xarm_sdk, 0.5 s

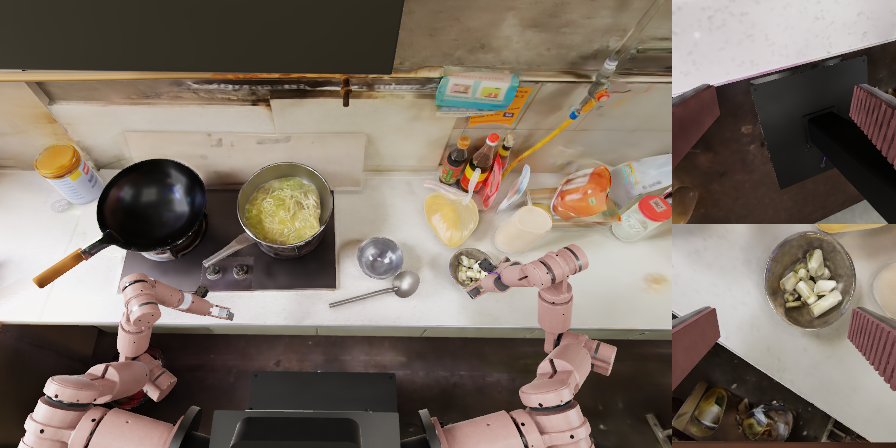R 398 -449 182, 32 -1 -95, 60 -77 21, 81. L 308 283 117, 6 -30 -95, -22 -94 28, 81. Camera -4 -44 1258, 47 0 -88, 1 -100 0
right.set_servo_cartesian([397.5, -449.5, 182.0, 167.4, -14.2, 40.9])
right.set_gripper_position(845)
left.set_servo_cartesian([308.3, 283.2, 117.2, 163.7, -7.1, -11.1])
left.set_gripper_position(850)

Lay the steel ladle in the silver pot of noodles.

right.set_servo_cartesian([397.5, -449.5, 181.8, 167.5, -14.2, 40.8])
left.set_servo_cartesian([316.0, 258.0, 113.8, 161.9, -8.2, -13.8])
